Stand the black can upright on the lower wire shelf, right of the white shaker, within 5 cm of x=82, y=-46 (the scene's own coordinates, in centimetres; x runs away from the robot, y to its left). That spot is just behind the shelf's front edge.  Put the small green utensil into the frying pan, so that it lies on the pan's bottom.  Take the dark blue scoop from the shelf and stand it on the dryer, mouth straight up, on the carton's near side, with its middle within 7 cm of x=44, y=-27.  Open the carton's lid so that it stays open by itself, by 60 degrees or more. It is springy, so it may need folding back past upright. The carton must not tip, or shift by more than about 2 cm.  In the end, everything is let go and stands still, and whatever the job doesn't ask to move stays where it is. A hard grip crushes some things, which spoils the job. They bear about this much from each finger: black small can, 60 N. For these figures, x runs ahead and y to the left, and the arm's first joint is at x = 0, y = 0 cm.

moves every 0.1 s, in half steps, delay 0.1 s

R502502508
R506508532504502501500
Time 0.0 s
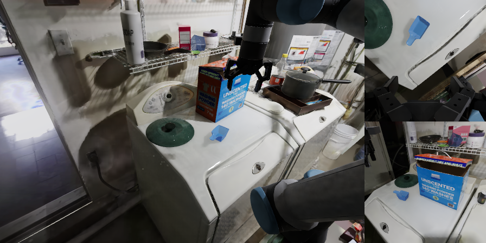C534 R557564394499600499600501492085

R515516568509506502500
R528526604513508503500
R544534633515510502500
R561544654519512501500
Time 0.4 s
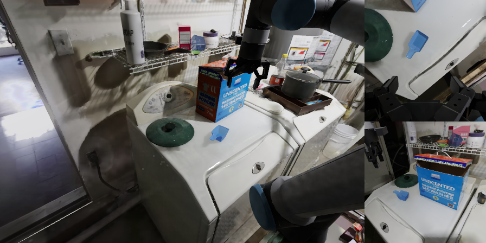C534 R561568411498600507599503488085

R581550669520516499500
R603558674522516499500
R626562673524516496500
R646566664525516494500
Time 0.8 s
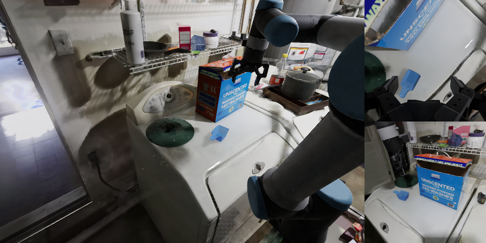C534 R578576442500598522598505479085

R663566649525518492500
R673566632525518492500
R676566611522518490500
R673562589520516489500
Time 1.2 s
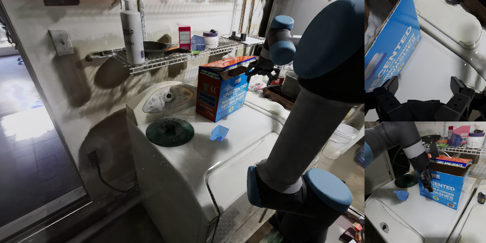C534 R608587468508592537595504469085

R663558567517516487500
R647552546514514488500
R623544529510512491500
R593534518507508494500
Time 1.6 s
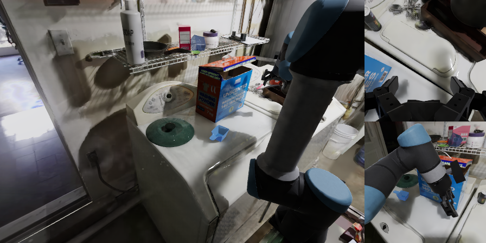C534 R636595478519587545592501461085

R558524508505504497500
R525516502
R505510497
R499508496
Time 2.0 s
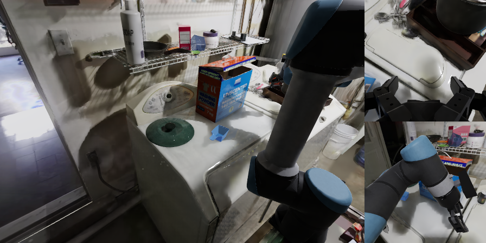C534 R643597480521585548591500459085

R499508496
R500506498
R500506498
R500506498
R500504498
hold
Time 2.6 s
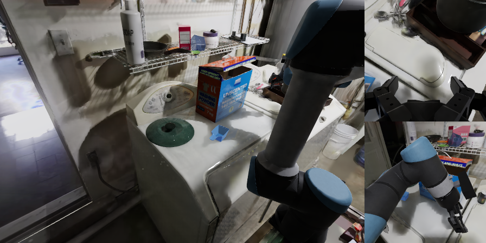C534 R642598479521586547591500459085

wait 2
R497502511500496500500
R487508538501484504500
R472516579506464507500
R455522616511444510500
R443528642517430510500
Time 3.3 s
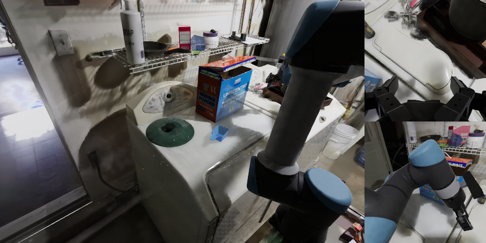C534 R638601491508585552597505477085

R431530655523422511500
R425532655529418509500
R423530647537420507500
R425530630541424506500
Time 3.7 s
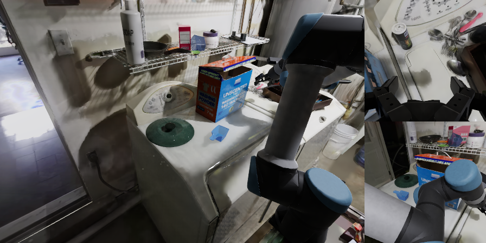C534 R626607518474575562596510527085

R431528610543432508500
R441524585539442507500
R455518561532456504500
R472510536521474501500
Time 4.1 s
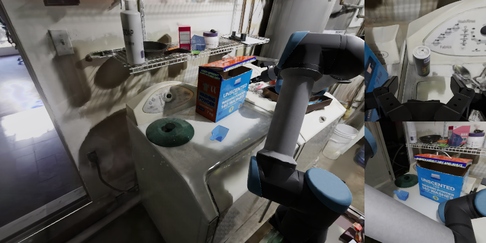C534 R616612535447557563578503562085

R483504516510488500500
R491500504
R494500501
R494500501
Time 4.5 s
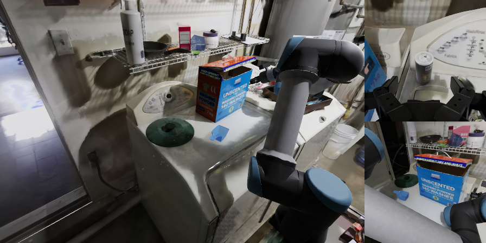C534 R615612537445555563575500566085

R494498501
R494498501
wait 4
R477524531
R431570585
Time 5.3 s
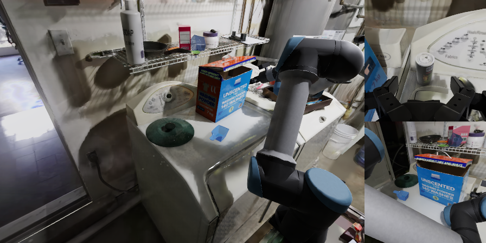C534 R613613538444554563575500566085

R408592603
R436562567
R480522519
hold
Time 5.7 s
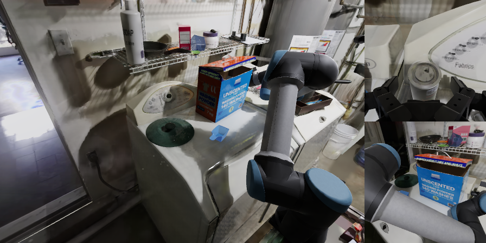C534 R601624551444554563575500567085

hold
hold
R502500500498500500460
R502500500498500500460
R502500500500500500460
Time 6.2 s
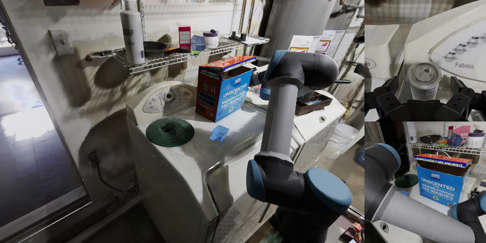C534 R601625551444555562575501567068

R502498500502500500460
R502498500500500500460
R502500500498500500460
R502500500500502500460
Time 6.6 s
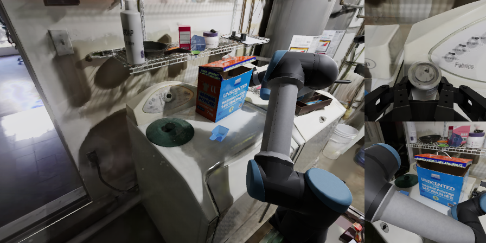C534 R602624551444555562575500567040

R502500500500502500460
R501500498500500500460
hold
hold
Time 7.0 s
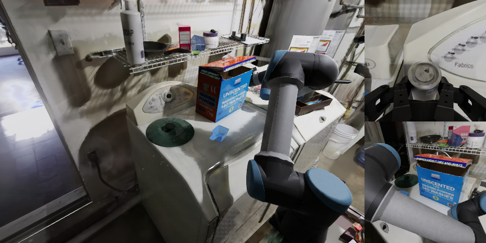C534 R602624551444555562574500567040

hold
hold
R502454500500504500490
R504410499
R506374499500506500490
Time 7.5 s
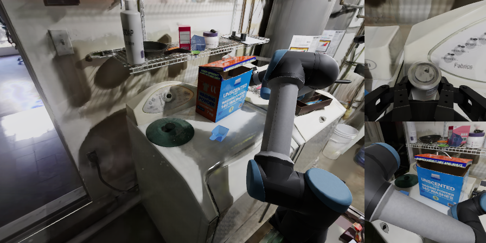C534 R602618551445555563576501565039

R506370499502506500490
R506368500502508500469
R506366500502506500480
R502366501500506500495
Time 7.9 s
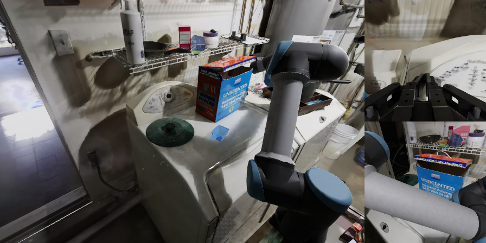C534 R603596551448555565578501562001

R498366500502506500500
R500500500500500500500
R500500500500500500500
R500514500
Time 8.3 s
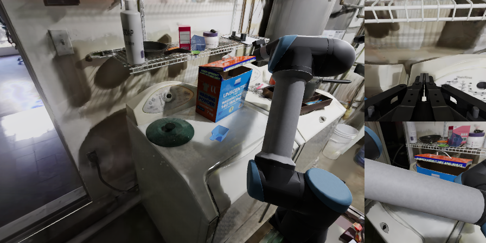C534 R604590550448555565579501561001

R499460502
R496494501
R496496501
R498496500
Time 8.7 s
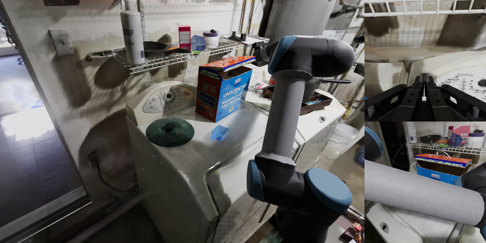C534 R604585551449555566580501561001

R498496499
R502506493497500497540
R509516485492500494540
R514522482490500492540
R516522480490500492540
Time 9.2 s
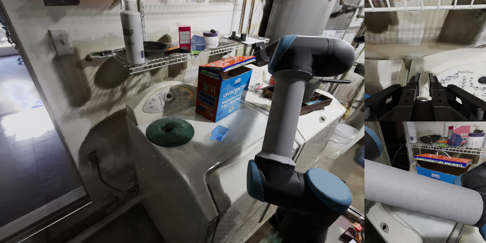C534 R605587549450559564579501561027

R518522481492500492540
R519522479490500492540
R515514486494500493534
R517514485492500494522
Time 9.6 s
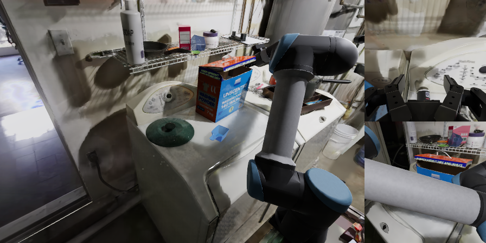C534 R607591546453565560579501561075

R517518485492500494509
R520522481490500492500
R520520481492500492500
R520518481492500492500
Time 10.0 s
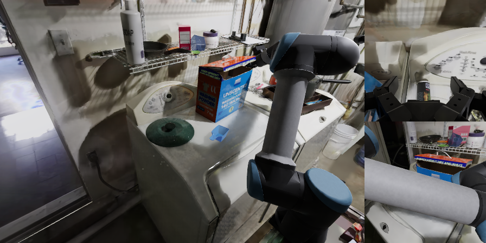C534 R610595543456570556579501561085

R520518481492500492500
R517516484492500494500
R517514485492500494500
R516512488495502495500
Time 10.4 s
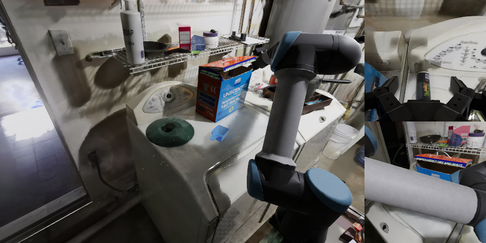C534 R612598540458574553579501561085

R516512488495502495500
R514510488495502495500
R512508491495500495500
R512506491
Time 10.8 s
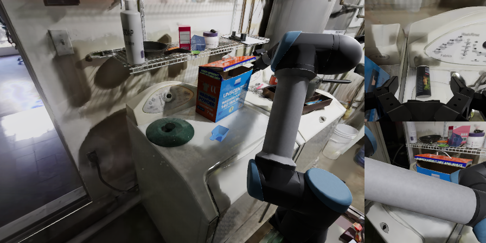C534 R613601539461577550579501561085

R511504493497500497500
R511504493
R509504494
R507504494498500499500
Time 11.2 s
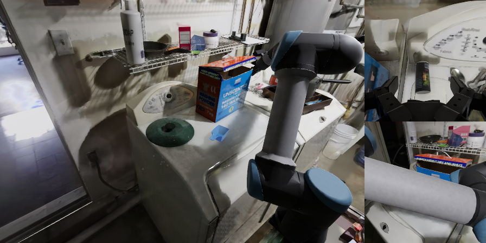C534 R615602538462578549579500561085

R507504494
R509502496497500497500
R507504494
R507502496
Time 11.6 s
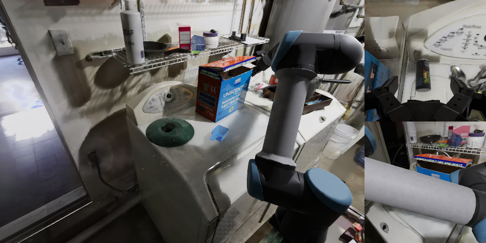C534 R615603537463580548579500561085

R505502495498500499500
R507502496
R507504496
R507502496500500498500
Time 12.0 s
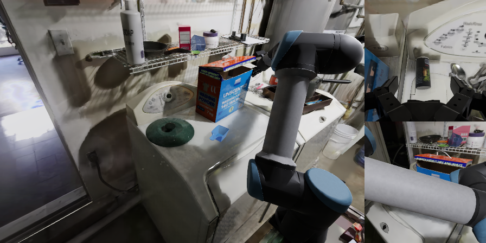C534 R616604536463580547579501561085

R507504496
R507504494497500497500
R507504494
R507504494
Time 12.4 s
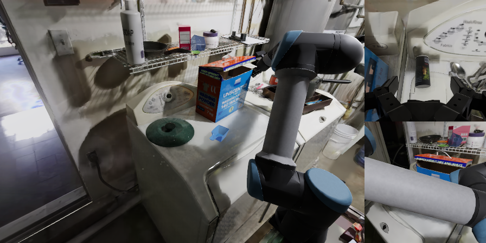C534 R616604536464581546579500561085

R505502497
R503500497
R504498499
R504498499
R504498499
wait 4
R501506504496500501500
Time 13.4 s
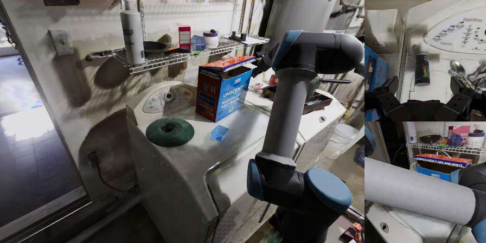C534 R617604535465581546579500561085

R499516513490500502500
R495532522481498507500
R489550530472496511500
R483560531467496515500
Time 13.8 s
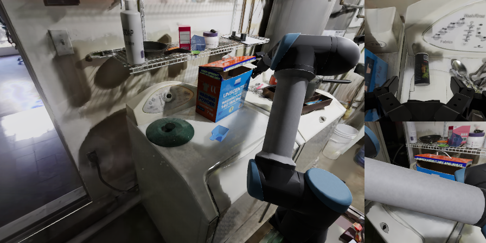C534 R617608538461584538578509561085

R478562526465496515500
R476558518468496514500
R476550512474496513500
R481536507484498508500
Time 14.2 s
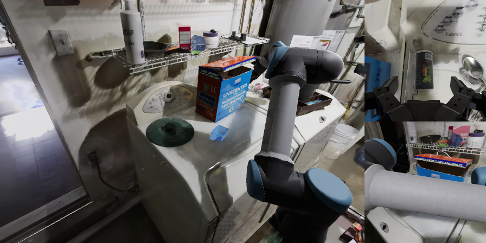C534 R614617542454586520576527559085

R486522503491498504500
R490512500
R492510502
R492510502
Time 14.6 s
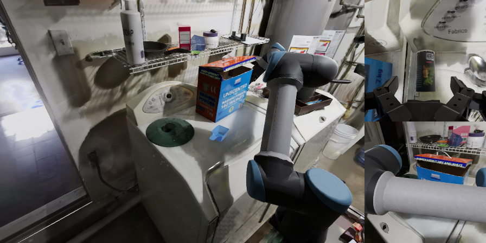C534 R613619542452586516575530559085

R494510501
R494510501
R496508501
R496504501
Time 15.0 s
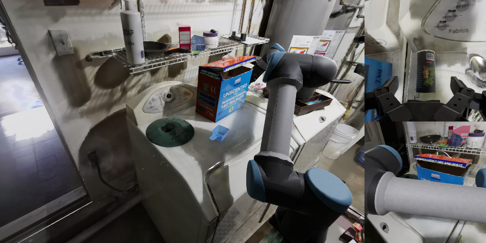C534 R613619542452586516575531559085

hold
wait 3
R497506505497500497500
R489522513491496490500
R479542522483492482500
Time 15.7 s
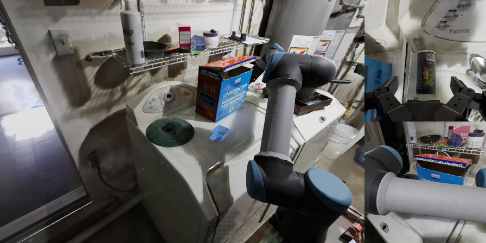C534 R612621543454587514575530559085

R471556524477490475500
R467560518476490471500
R469552510481490472500
R478536503487492481500
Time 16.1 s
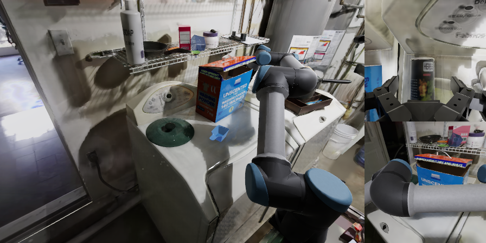C534 R606631546468595499576526560085

R490516500493496489500
R498504499
hold
hold
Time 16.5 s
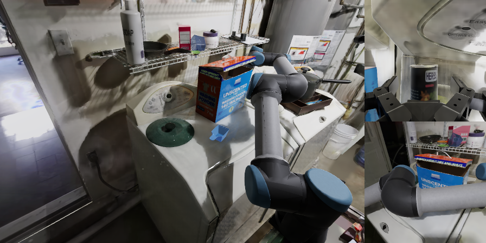C534 R605634546473596495576525560085

R502494500
R502494500
R502494500
R502494501
R502494501
R500494502
hold
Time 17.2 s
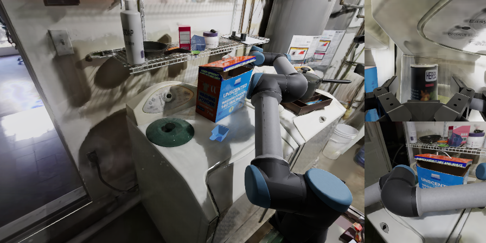C534 R605633546473596495576524560085

hold
hold
hold
R500504500500500500460
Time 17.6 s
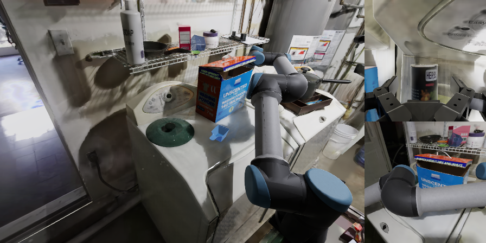C534 R605633546473596496576524560085

R500504500500500500460
R500504500500500500460
R500498500500500500460
R500500500500500500460
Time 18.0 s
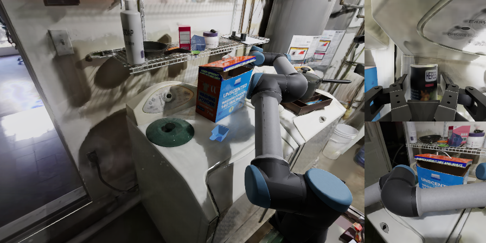C534 R605633547473596496576524560043

R500500498500500500460
R500502500500500500460
R500502500500500500460
R500502500500500500460
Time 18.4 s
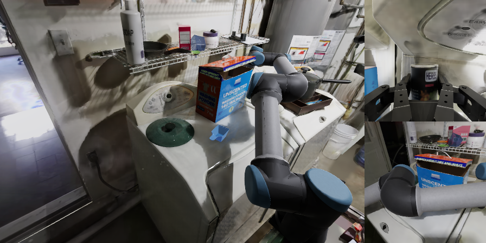C534 R605633547473596496576524561040

hold
hold
hold
hold
